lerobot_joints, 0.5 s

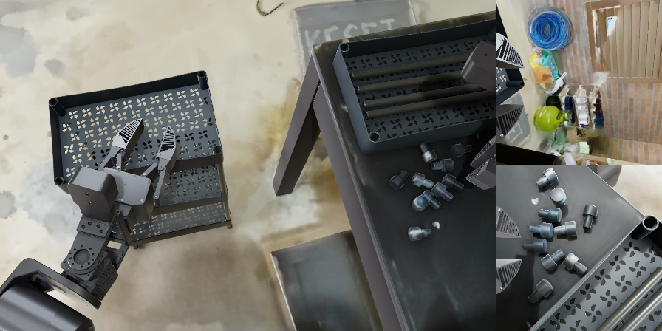R joints -65 -79 69 -119 -25 75 70, 344 -381 798, -14 19 -97, 77 -60 -23, 24. L joints 11 32 -22 -124 24 18 12, 473 106 793, 91 -37 -21, -37 -93 0, 42. Camera 147 -4 1467, 35 -4 -94, -12 -99 0
{"right_j1.pos": -64.9, "right_j2.pos": -78.6, "right_j3.pos": 69.5, "right_j4.pos": -118.5, "right_j5.pos": -24.9, "right_j6.pos": 74.7, "right_j7.pos": 70.2, "right_grip.pos": 25, "left_j1.pos": 11.0, "left_j2.pos": 31.7, "left_j3.pos": -21.7, "left_j4.pos": -123.5, "left_j5.pos": 23.6, "left_j6.pos": 17.6, "left_j7.pos": 12.4, "left_grip.pos": 44}

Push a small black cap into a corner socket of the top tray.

{"right_j1.pos": -62.1, "right_j2.pos": -78.2, "right_j3.pos": 69.4, "right_j4.pos": -118.2, "right_j5.pos": -26.7, "right_j6.pos": 72.8, "right_j7.pos": 66.2, "right_grip.pos": 26, "left_j1.pos": 11.0, "left_j2.pos": 31.7, "left_j3.pos": -21.7, "left_j4.pos": -123.5, "left_j5.pos": 23.6, "left_j6.pos": 17.6, "left_j7.pos": 12.4, "left_grip.pos": 45}
